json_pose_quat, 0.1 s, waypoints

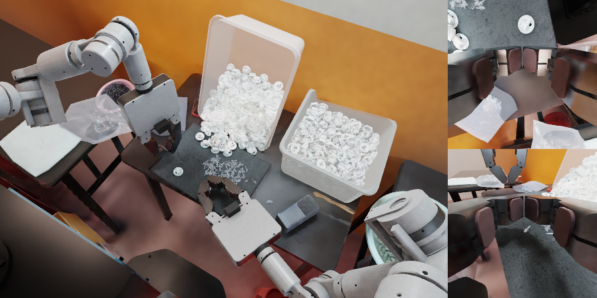R 422 6 60, 44 87 -22, 89 -45 -2, 12. L 451 172 62, -3 -11 -99, -93 38 -1, 13. Camera 75 -252 932, 47 26 -85, 49 -87 0
{"right": {"position": [0.422, 0.006, 0.060], "rotation": [0.333, -0.668, -0.402, -0.530], "gripper": 0.012}, "left": {"position": [0.451, 0.172, 0.062], "rotation": [0.046, 0.557, -0.828, 0.038], "gripper": 0.013}}

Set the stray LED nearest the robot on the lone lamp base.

{"right": {"position": [0.426, 0.002, 0.066], "rotation": [0.277, -0.708, -0.324, -0.563]}, "left": {"position": [0.451, 0.172, 0.063], "rotation": [0.047, 0.558, -0.827, 0.040], "gripper": 0.012}}
